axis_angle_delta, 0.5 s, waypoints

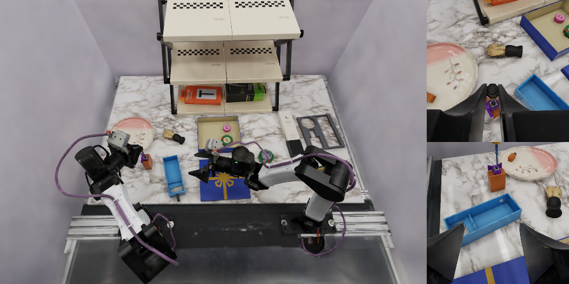R 198 120 132, 25 97 -8, 97 -25 0, 69. L 252 329 165, 88 -42 -23, -43 -90 2, 13. Camera -179 54 929, 51 -1 -86, -1 -100 0

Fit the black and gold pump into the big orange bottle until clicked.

right position: 0.0 0.0 0.0; rotation: -0.40 -0.89 -0.21 0.6; gripper: 7.0
left position: 0.1 0.0 -0.5; rotation: -0.72 -0.69 -0.04 0.7; gripper: 0.0
